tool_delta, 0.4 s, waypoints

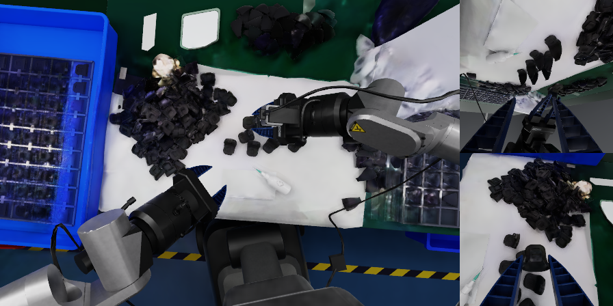R 71 640 110, -68 73 7, 1 -8 100, 36. L -35 582 -38, 48 79 37, -61 0 79, 54. Camera 798, 0 100 4, 100 0 0

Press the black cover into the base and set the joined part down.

R456568506468513536488 L500500500500500500501
